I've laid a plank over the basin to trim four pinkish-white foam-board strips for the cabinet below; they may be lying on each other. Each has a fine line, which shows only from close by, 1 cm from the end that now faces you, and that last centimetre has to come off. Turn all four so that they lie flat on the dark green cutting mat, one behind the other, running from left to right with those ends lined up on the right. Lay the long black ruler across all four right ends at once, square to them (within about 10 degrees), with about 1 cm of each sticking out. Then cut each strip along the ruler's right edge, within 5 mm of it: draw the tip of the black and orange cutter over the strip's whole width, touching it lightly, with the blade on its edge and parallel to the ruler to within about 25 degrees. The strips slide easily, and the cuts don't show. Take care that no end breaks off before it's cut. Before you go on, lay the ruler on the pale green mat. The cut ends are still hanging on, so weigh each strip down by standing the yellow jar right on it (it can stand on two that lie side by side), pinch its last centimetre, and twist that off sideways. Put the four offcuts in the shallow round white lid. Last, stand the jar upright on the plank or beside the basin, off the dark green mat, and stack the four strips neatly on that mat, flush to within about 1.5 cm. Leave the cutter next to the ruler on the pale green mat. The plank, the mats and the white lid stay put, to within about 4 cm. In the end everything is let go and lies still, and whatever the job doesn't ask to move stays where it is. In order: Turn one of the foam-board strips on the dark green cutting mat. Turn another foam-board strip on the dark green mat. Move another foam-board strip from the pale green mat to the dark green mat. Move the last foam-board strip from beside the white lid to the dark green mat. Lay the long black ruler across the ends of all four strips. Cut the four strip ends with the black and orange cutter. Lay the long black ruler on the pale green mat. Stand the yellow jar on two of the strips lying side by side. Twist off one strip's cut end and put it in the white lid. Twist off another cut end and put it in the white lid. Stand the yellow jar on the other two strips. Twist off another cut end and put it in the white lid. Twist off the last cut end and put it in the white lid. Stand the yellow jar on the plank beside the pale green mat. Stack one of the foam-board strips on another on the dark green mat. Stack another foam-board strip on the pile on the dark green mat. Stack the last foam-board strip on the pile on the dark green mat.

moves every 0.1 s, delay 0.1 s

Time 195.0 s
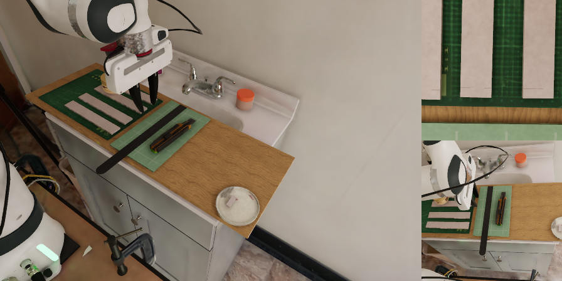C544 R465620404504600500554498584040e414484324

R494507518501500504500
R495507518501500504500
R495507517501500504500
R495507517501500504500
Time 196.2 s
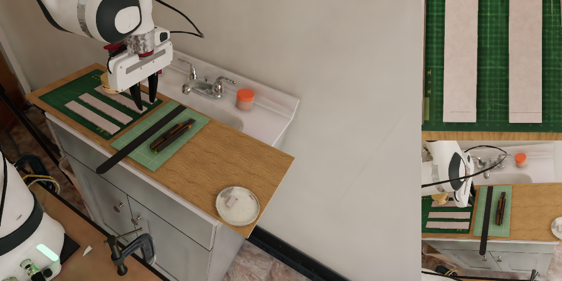C544 R463623409499600500555501583040e420485329

R501496497
R501496497
R501496497
R501496497
R500497497
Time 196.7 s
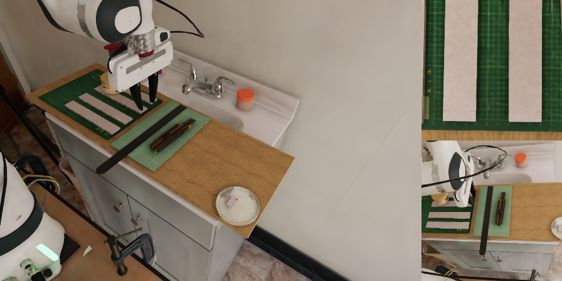C544 R463623409499600500555500584040e419485328

R500498497
R499499497
R499501497
R498501497
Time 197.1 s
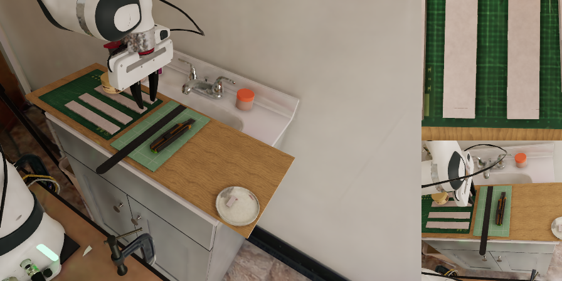C544 R463622409500600500554500584040e419485328

R499502498
hold
hold
hold
